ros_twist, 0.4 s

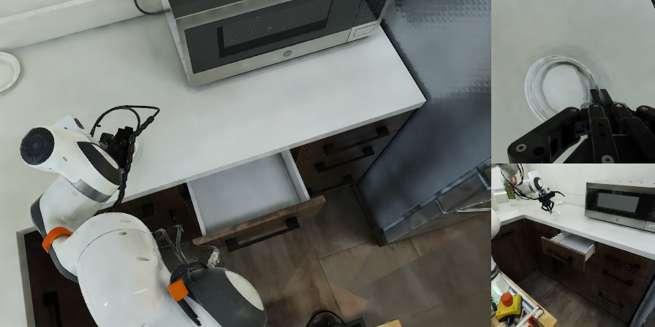R 683 325 50, 29 -14 -95, -83 45 -32, 6. Camera 213 95 982, 37 -10 -92, -26 -96 0

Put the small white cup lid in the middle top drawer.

twist: {linear: {x: 0.000, y: 0.001, z: -0.001}, angular: {x: 0.01, y: 0.00, z: -0.01}}
gripper: {position: 0.000}
